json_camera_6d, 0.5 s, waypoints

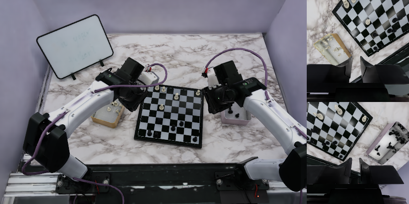R 234 22 920, -20 11 97, 89 -40 22, 28. L -77 11 927, 29 18 94, 69 64 -33, 28. Camera 953, 1 -48 -88
{"right": {"position": [0.234, 0.022, 0.920], "rotation": [-0.413, -0.910, 0.019, 0.890, -0.399, 0.223], "gripper": 0.028}, "left": {"position": [-0.077, 0.011, 0.927], "rotation": [0.665, -0.744, -0.065, 0.689, 0.645, -0.332], "gripper": 0.028}}

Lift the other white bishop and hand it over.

{"right": {"position": [0.234, 0.022, 0.920], "rotation": [-0.413, -0.910, 0.019, 0.889, -0.399, 0.223], "gripper": 0.027}, "left": {"position": [-0.151, -0.012, 0.969], "rotation": [0.404, -0.914, 0.037, 0.898, 0.389, -0.205], "gripper": 0.029}}
